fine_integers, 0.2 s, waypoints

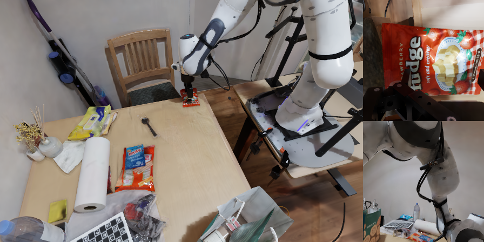R 415 -345 20, -1 10 -99, 12 99 10, 88. Camera 674 429 788, -17 -61 -77, -96 27 0
41539,-34484,2014,-1822,-31153,-1583,8800

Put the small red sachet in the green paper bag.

40869,-39348,2452,-1932,-31156,-4381,8800
